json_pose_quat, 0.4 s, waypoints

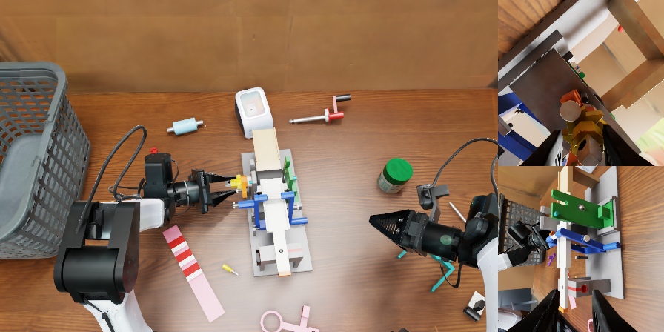R 249 -220 200, 47 75 -46, 3 -54 -84, 26. L 390 83 96, 28 -93 -26, 80 7 60, 30. Camera 20 36 866, 48 0 -88, -2 -100 -1
{"right": {"position": [0.249, -0.220, 0.200], "rotation": [0.470, -0.848, 0.106, -0.219], "gripper": 0.026}, "left": {"position": [0.390, 0.083, 0.096], "rotation": [0.580, 0.656, 0.447, -0.184], "gripper": 0.030}}

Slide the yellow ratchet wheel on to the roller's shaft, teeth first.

{"right": {"position": [0.250, -0.220, 0.200], "rotation": [0.470, -0.848, 0.106, -0.220], "gripper": 0.027}, "left": {"position": [0.382, 0.113, 0.108], "rotation": [0.589, 0.659, 0.434, -0.175]}}
